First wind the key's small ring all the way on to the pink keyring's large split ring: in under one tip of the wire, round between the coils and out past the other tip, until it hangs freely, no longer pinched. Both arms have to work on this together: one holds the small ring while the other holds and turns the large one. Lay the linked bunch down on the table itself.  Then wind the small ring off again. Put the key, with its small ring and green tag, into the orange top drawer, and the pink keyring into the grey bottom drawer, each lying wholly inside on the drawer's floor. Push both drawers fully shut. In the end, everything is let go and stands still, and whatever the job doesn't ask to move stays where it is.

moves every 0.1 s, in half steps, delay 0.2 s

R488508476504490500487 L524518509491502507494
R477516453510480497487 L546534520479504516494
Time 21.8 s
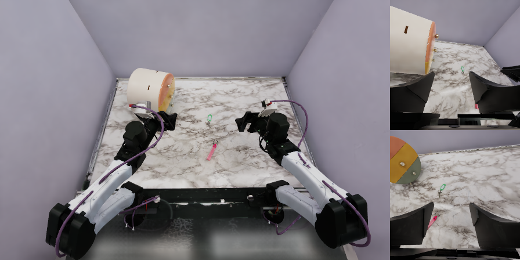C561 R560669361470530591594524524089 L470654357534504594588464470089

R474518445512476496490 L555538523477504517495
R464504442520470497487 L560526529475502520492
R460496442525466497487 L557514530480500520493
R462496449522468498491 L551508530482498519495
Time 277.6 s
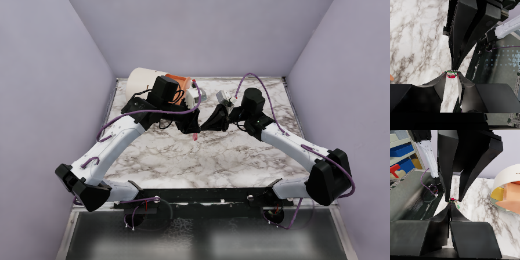C561 R506641332403502477477503597003 L504642332581557517537473411030

L499504502
L499504502
L499504502
L500504500
L500506500
L500506500
L499504502
L499504502
R500500500502500501490 L500504500
L500504500
L500504500
L500504500
L500504500
L500504500
L500504500
L500504500
L500504500
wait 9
L499504502
L498504506
L497504507
L498504510
L497502507
L498502506
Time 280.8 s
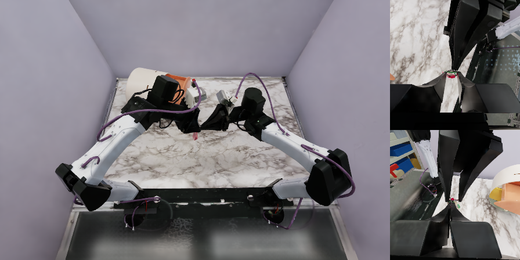C561 R506641332402502478478502598003 L504641333581557517538473411029

R500500496 L499502504
R500500496 L499502504
hold
L499502504
L499502504
hold
L499502504
L499502504
L499502504
hold
L499502504
L498502506
L497502507
L496502509
L495502513
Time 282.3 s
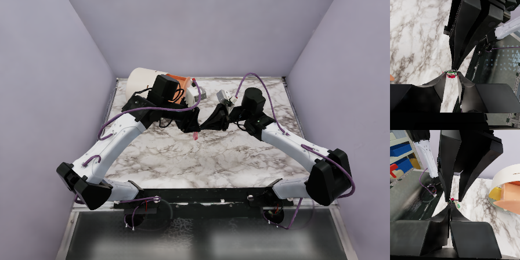C561 R506641333402502479479502598003 L504642333581557516537472412029

L496502511
L496502511
L497502507513502501490
L497500503517504500490
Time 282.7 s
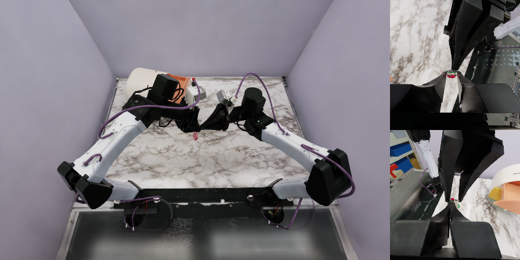C561 R506641333402502479479502598003 L504642333581557515537470412029

R499498497501498492498 L497502501522506498490
R499500497503498482498 L497502497527508495490
R501498498504500474498 L495502496530510494490
R502494501505502470498 L500494496533512493490
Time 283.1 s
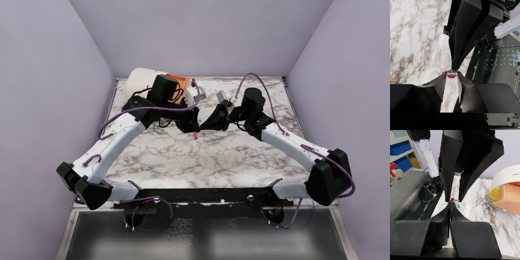C561 R506641332403503478478501598003 L504642333581556515536472411029

R501500503505502465498 L502500494532512495490
R504510501502504462498 L504508491527512497490
R506514502502504462498 L503514486524514498490
R507514498503504463498 L505514482522516498490
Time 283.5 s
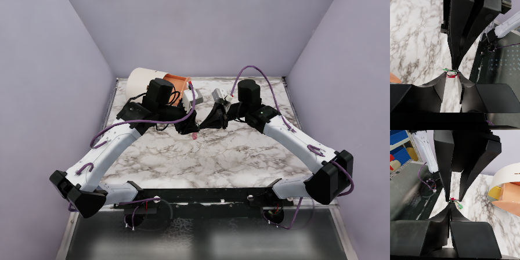C561 R505639332404515477477500597003 L503640332584550520532482407029

R509510499502502471498 L506510483518514498490
R509508499501500481498 L506508483513512499490
R509506499498500489498 L506506485509510499490
R509504499497500492498 L505504487507508498490
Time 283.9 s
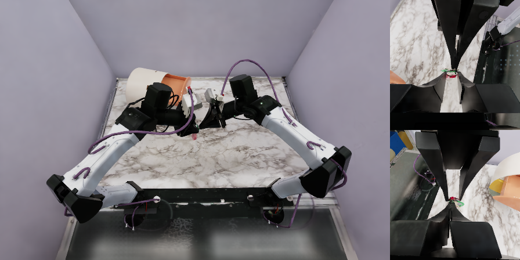C561 R505640332407529479478500598003 L503642332585548521530490405029

R506502500496500494498 L502502488505506498490
R506500502496500494498 L502500488505506498490
R504500501 L500500489504506500490
R504498501 L500500489
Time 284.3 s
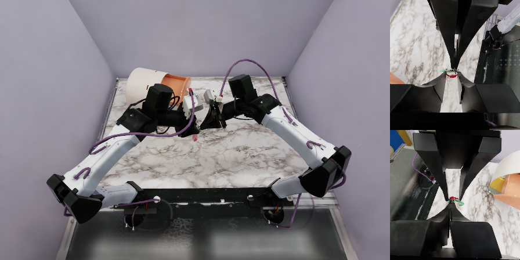C561 R506641332408532479478500597002 L504642332586547521528492404029

R504500501 L499500491
L499502491
L498502493
L498502493
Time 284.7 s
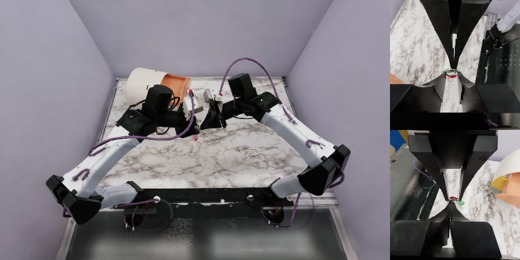C561 R506641331408533478477502597002 L504642331586547521526494404029

L498502495
L498502495
L498502495
L498502495
L498502495
hold
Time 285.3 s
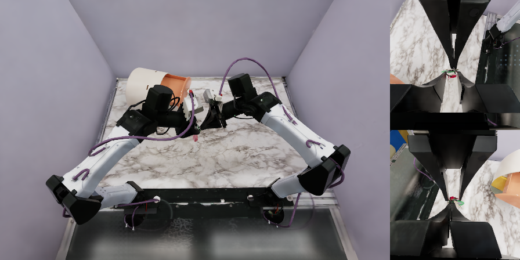C561 R506641331408533478477502597002 L504642331586547520526494404029

hold
hold
L501496498
L504492495
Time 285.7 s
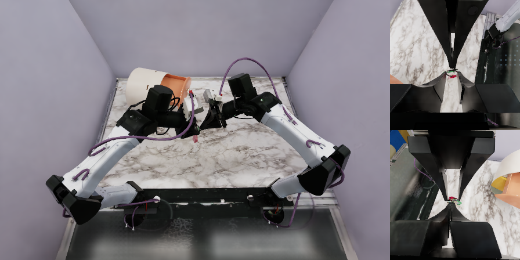C561 R506641331408533478477502597002 L504642330586547519525493403029

L502492494
L501492496
R500500500500502500514 L501492496
R500500500502502501507 L501492496
R499500502500502500506 L503492497
R504508500 L506482507506498496490
R508512497495502496500 L508476514509496493490
R507512494493502495500 L507474515509496493490
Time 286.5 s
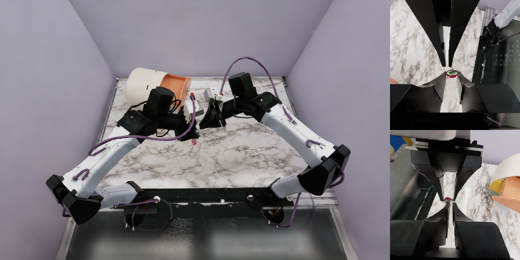C561 R505639332408531478476499597009 L503645328585551516525490404029

R507512494493502495500 L507474515509496493490
R507512494493502495500 L508476514509498493490
R507512494495502496500 L507478509507500494490
R507512494496502494500 L504482506506500496490
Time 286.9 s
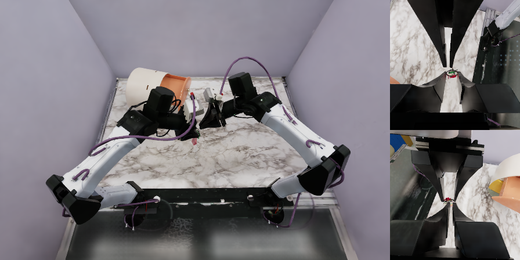C561 R505639332408531478476499597008 L503644329585550518526491404029

R506512496495502496500 L503486503
R503510497 L501490503
R503510499 L501494503
R499508502 L502494501
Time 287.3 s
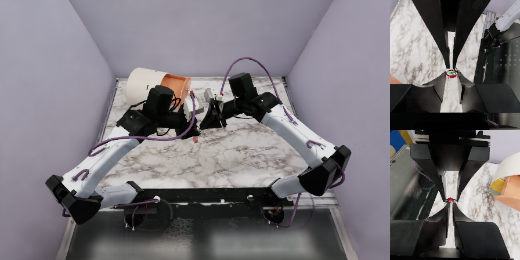C561 R505639331408531478477501597008 L504643330585548519526492404029

R499506502 L502494501
R499506504 L502496501
R499504504 L502496501
R499504504
